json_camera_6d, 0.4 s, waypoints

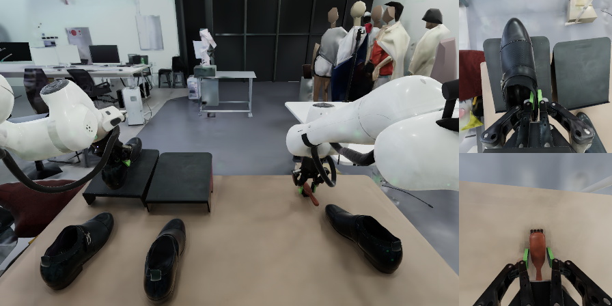R 298 141 975, 0 85 52, 99 -6 10, 40. L -367 32 887, 15 56 81, 99 -7 -14, 6. Camera 591, -1 -89 -45
{"right": {"position": [0.298, 0.141, 0.975], "rotation": [-0.119, -0.519, 0.847, 0.993, -0.064, 0.101], "gripper": 0.040}, "left": {"position": [-0.367, 0.032, 0.887], "rotation": [0.022, -0.826, 0.563, 0.988, -0.068, -0.138], "gripper": 0.006}}

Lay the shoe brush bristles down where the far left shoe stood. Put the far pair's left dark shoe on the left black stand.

{"right": {"position": [0.298, 0.141, 0.975], "rotation": [-0.119, -0.523, 0.844, 0.993, -0.064, 0.100], "gripper": 0.060}, "left": {"position": [-0.367, 0.045, 0.894], "rotation": [0.020, -0.831, 0.556, 0.988, -0.069, -0.138], "gripper": 0.036}}
